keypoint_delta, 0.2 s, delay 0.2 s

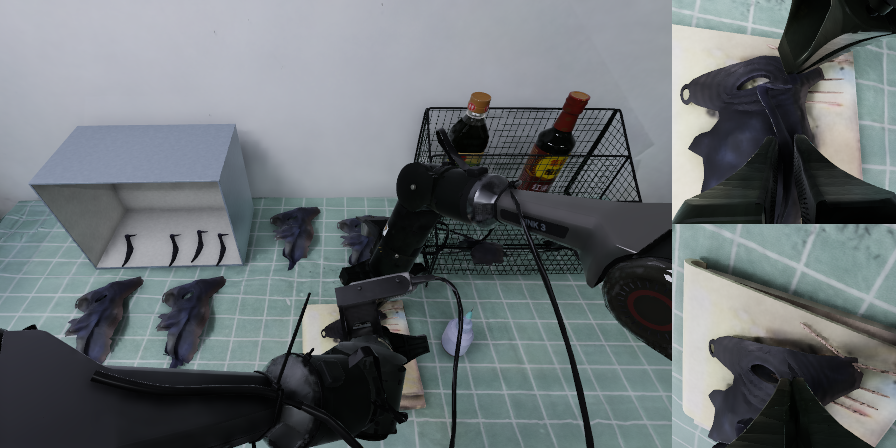R 57 499 300, -27 94 -21, 88 33 33, 0. L 52 489 230, 10 83 54, 97 -19 11, 8. Camera 561, 1 72 69, 100 -1 0

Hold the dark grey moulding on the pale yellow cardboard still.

R501519499499501501499501502 L499509500496502497505499499
